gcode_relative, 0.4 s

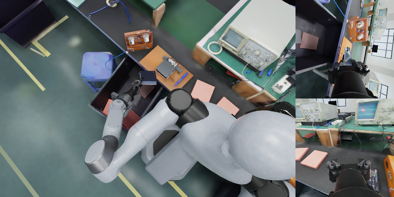R 303 -322 137, 78 24 -57, 29 -96 -1, 90. L 77 493 125, 87 21 -44, 39 25 89, 30. Camera -192 189 1114, 19 19 -96, 69 -72 0

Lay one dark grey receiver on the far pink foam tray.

T2 G91 G1 X61.3 Y-93.7 Z5.4 A0.5 B-2.4 C-13.9 S12.0
